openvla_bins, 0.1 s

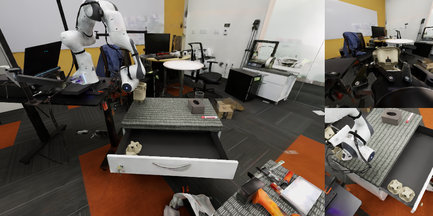R -215 -279 1285, 8 -42 91, 99 11 -4, 72. Camera 598, 0 -88 -47

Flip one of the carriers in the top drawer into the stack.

128 129 128 128 128 128 206
